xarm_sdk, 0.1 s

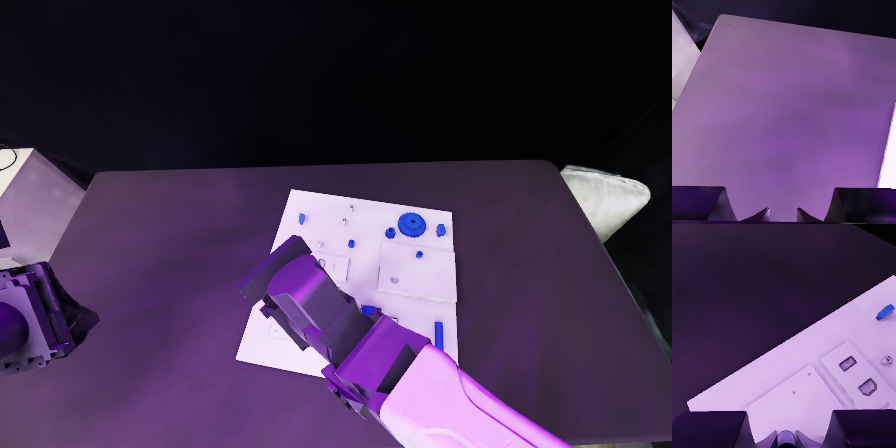R 336 50 75, 53 47 -70, 66 -75 0, 14. L 319 313 182, 65 9 -75, 14 -99 0, 24. Camera 210 -1 554, 52 -5 -85, -9 -100 0
right.set_servo_cartesian([336.4, 49.7, 74.6, -180.0, -45.5, 41.6])
right.set_gripper_position(155)
left.set_servo_cartesian([318.7, 313.3, 181.7, 179.9, -41.4, 8.1])
left.set_gripper_position(272)

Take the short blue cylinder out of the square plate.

right.set_servo_cartesian([346.1, 25.6, 106.3, -179.4, -48.1, 37.9])
right.set_gripper_position(0)
left.set_servo_cartesian([318.6, 313.3, 181.4, 179.8, -41.3, 8.2])
left.set_gripper_position(281)
